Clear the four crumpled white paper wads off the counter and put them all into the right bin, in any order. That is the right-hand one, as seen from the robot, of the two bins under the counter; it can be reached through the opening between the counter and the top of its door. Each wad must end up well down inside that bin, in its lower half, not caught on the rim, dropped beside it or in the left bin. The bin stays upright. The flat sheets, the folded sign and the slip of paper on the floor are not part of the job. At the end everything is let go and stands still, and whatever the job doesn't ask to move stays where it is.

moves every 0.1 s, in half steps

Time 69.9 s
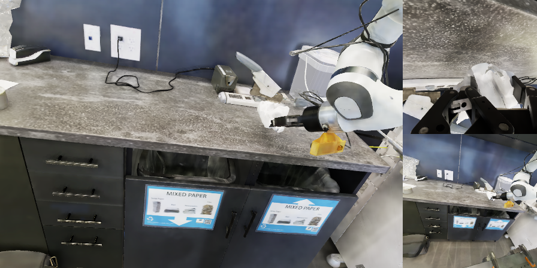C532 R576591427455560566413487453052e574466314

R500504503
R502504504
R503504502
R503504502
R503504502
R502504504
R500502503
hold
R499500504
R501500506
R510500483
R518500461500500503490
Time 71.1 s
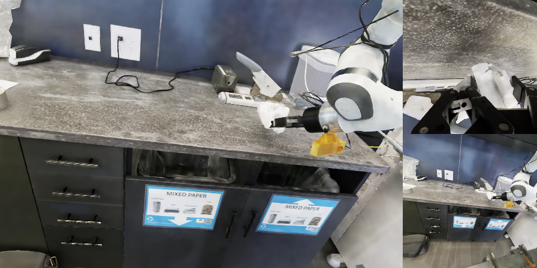C532 R577592426455560566413487453052e574466314

R528502434
R536500410
R534492401502496504490
R531484396504496505490
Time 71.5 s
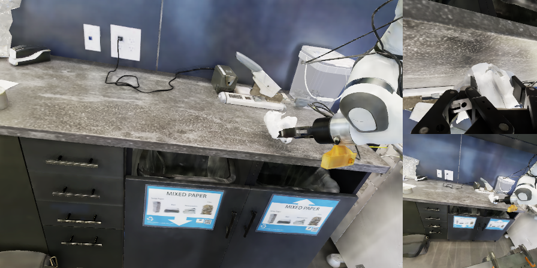C532 R583596417455561565413485454052e576464313

R528482392506496505490
R527482391506496505490
R526486388505498504490
R527490391
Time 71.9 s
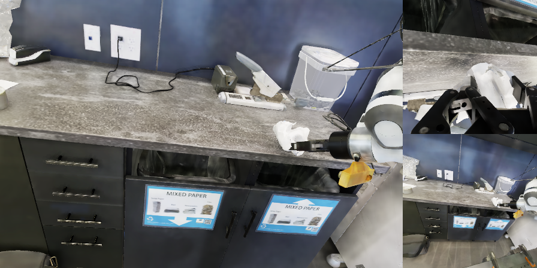C532 R589597404453559565413483453052e581460309

R526492393505498504490
R528500397502498504490
R528508399
R530514403
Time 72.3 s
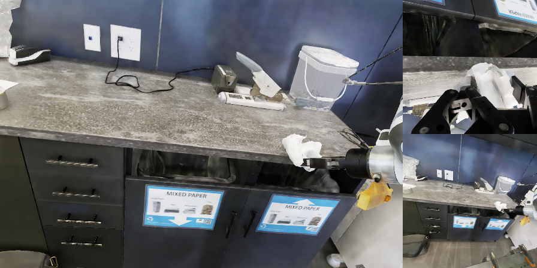C532 R595601390452559565414481453052e585459307

R531528416500498500490
R531540426498500499490
R534554436497500498490
R536570454495500496490
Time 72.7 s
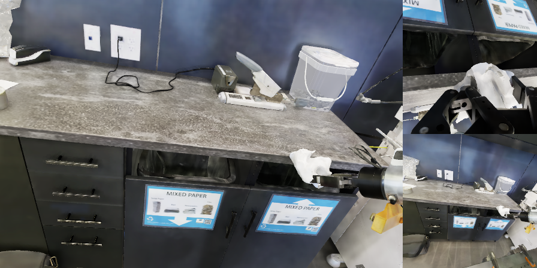C532 R600606380452560564413479455052e587461310

R538584468494500495490
R540592482494500495490
R540596506495502494490
R541598525496504495490
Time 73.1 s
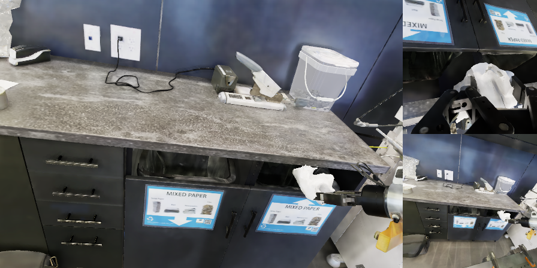C532 R605618376453563562413478456051e588469319

R539600538499504494490
R540596551502506494490
R540590561504508495490
R540584568506510495490
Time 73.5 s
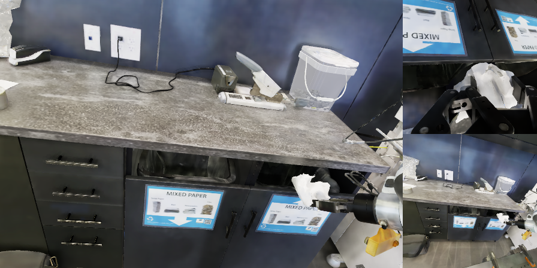C532 R610630382456564563411479459051e589481328

R539572580510510497490
R537562589513512499490
R536556593514512501490e506584539
R536546597517514500490e507580532
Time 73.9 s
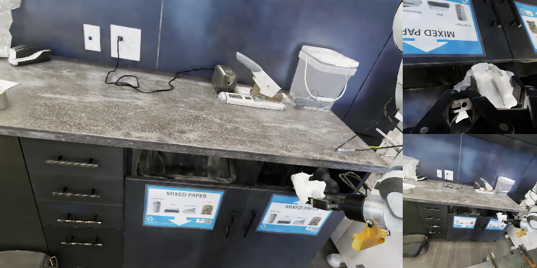C532 R615638394459560569410481462051e590492334

R533538601519516501490
R531532601519516504490
R528524604521516505490
R530518605524516505490
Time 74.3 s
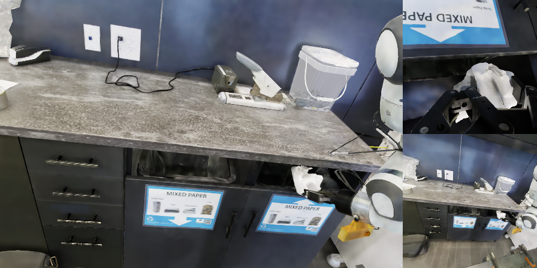C532 R619642408462552577408484466051e592502337

R530514605524516505490
R525512605524516505490
R523512601525514503490e513568512
R518512592522512504490e512566511
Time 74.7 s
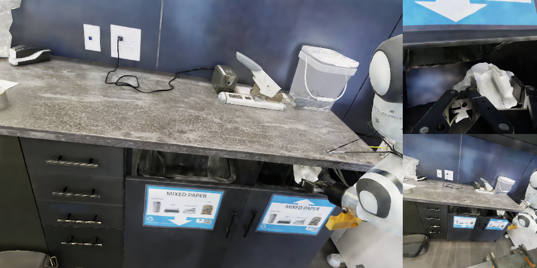C532 R622642422466541584406485470051e594509339

R513514564516508502490
R510514554513508502490
R511512550512508501490
R512508548512508501490
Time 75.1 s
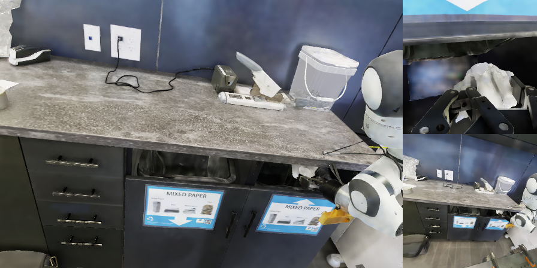C532 R623643430467536587405486470051e595515340

R510508544509506501490
R510508537509506501490
R508508526506506502490
R508508523506508502490
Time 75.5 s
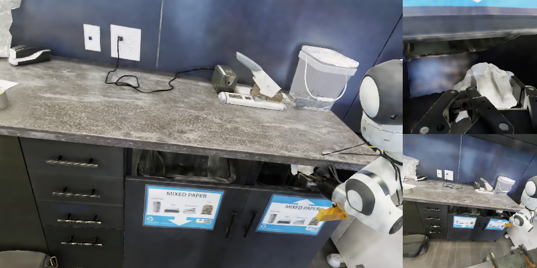C532 R623644434468533589405487470051e596519340

R507506525506508502490
R506506526506506502490
R506506526507506500490e518514498
R506504522504506501490e521510498
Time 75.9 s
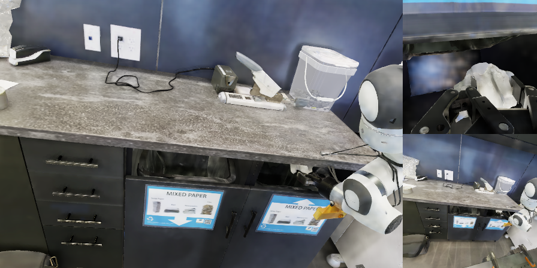C532 R623644437468530590405486471051e597520340

R508504516503506500490
R507506510502506497490
R504506508
R503508507501504496538
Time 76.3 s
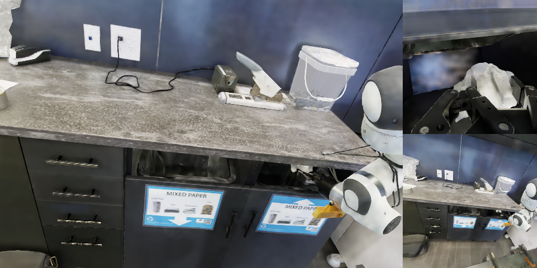C532 R624644438469529590405485472051e599521340

R503508507499504494538
R504506505501504496538
R505504504500502497529
R504502501501502498520
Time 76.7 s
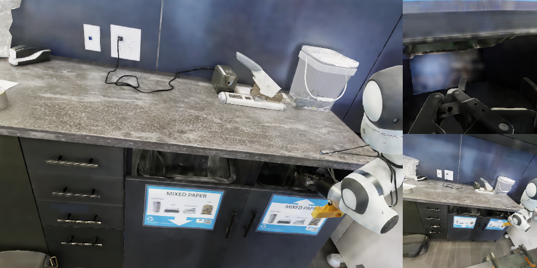C532 R624644438470530591405487473083e599521340

R503502500500502500510
hold
hold
hold
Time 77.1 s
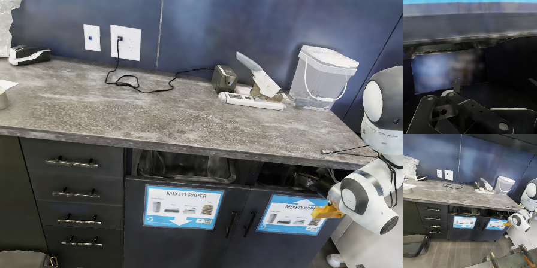C532 R624645438471529591404487473089e599521340

hold
hold
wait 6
R504498478496498499500
R507496453494498498500
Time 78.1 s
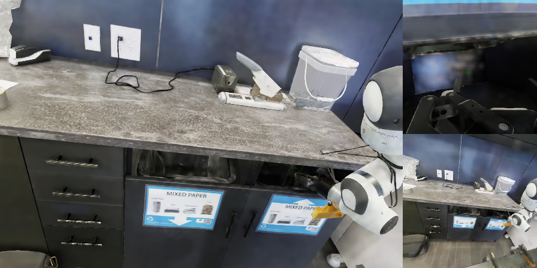C532 R625645438471530591404487474089e599521340

R512490425490498497500
R513480403485496497500
R508466397484494498500
R505448395484494498500
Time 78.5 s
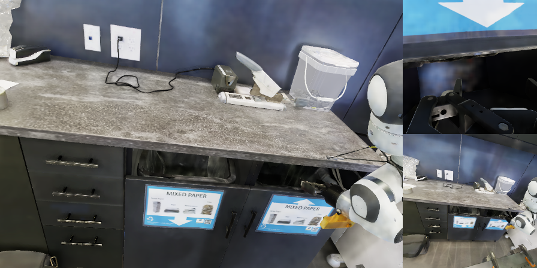C532 R629647427472537589404487475089e599517339

R498440397484492498500
R493438404485492497500
R488444425488494499500e464426489
R486448433491494499500e461436489
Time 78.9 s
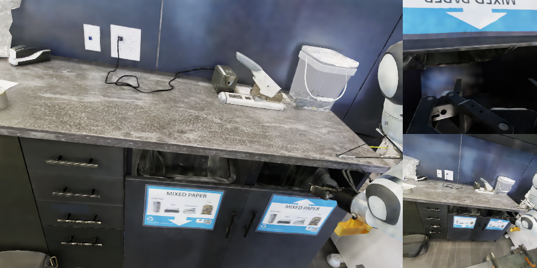C532 R631642417472543586404488475089e598508338

R485454439491494499500
R484458444492496501500
R487460449493496503500
R490460456495496504500
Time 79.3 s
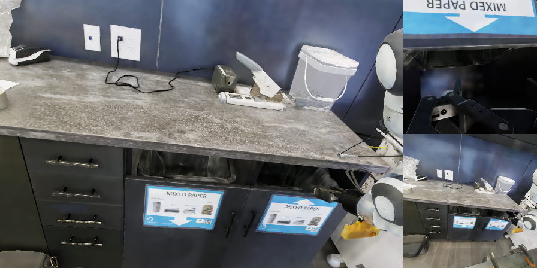C532 R631640411472547584404489474089e594504338

R492464467496496505500
R491464471496496505500e476470492
R489464470496496505500e473472493
R488466469495496504500
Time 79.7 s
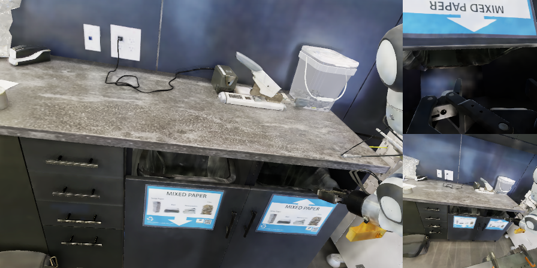C532 R631639408472549583404490474089e593503337

R488468469494498505500
R487468473495498506500
R488468479498498506500
R490470483498498506500
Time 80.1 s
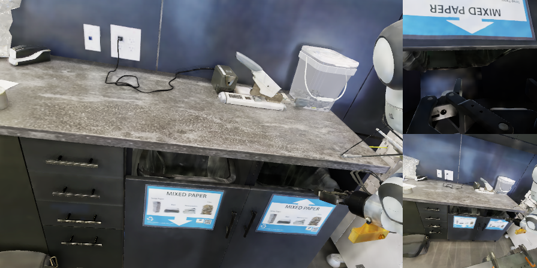C532 R631638406473550582404490474089e591501337

R491472486500498507500
R489472487500498507500
R489474487500498507500
R491476489498498506500
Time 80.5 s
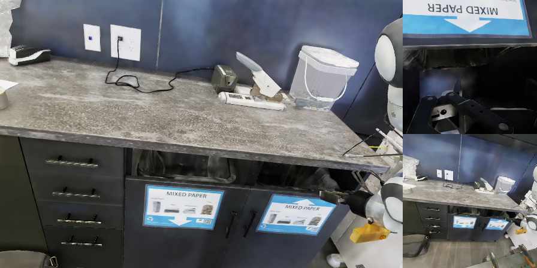C532 R631636405471550582404489473089e591500337

R493482493
R495488496
R497496500
hold
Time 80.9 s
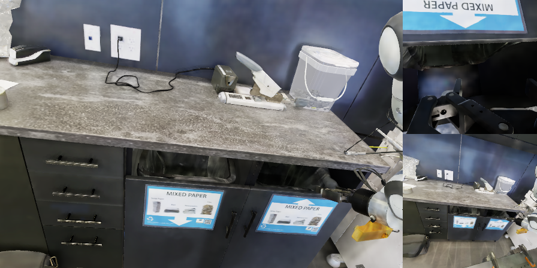C532 R630634404470550582405487473089e591498336

R502506501
R502506501
R502506501
R502506501
R502506501
R502506501
R502506501
R502506501
R502506501
R502506501
R502504501
R502502504
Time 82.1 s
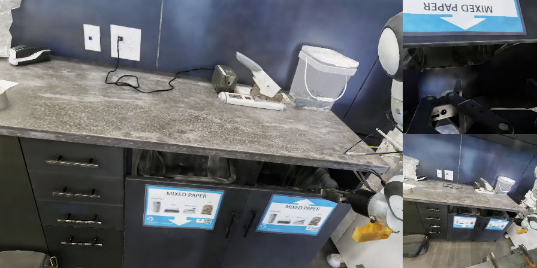C532 R630634404470550581405487473089e591498336

R502502504
R502500504
hold
hold
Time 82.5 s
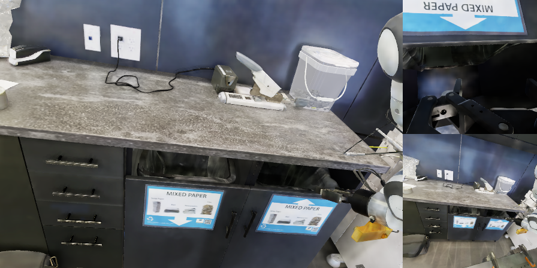C532 R630635404470550581405487473089e591498336

hold
hold
hold
hold
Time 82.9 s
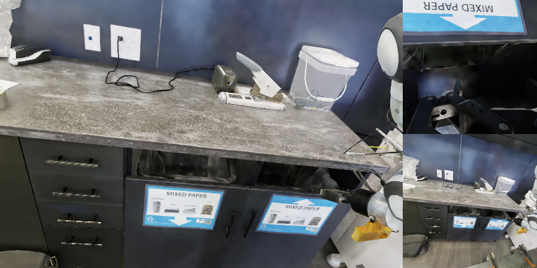C532 R630635404470550581405487473089e591499336

hold
hold
hold
hold
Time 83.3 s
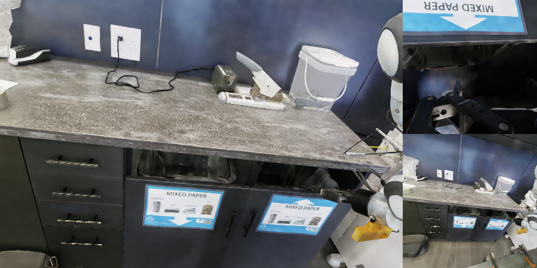C532 R630635404470550581405487473089e591499336

hold
hold
hold
hold
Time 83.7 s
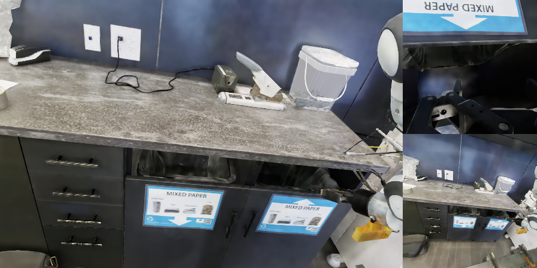C532 R630635404470550581405487473089e591499336

done
